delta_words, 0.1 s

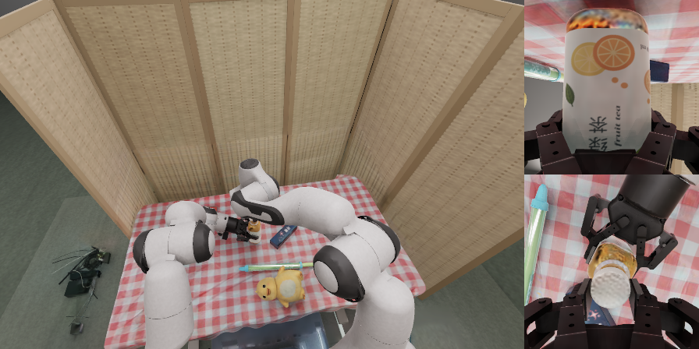R -51 909 606, 1 100 -1, -35 1 94, 33. L -40 1050 607, 95 30 -10, 11 0 99, 59. Camera 1131, -1 72 69, 100 1 0

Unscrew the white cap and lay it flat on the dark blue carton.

R right 33 away 5 tipaway 0 close 33 L right 0 tipaway 0 open 25
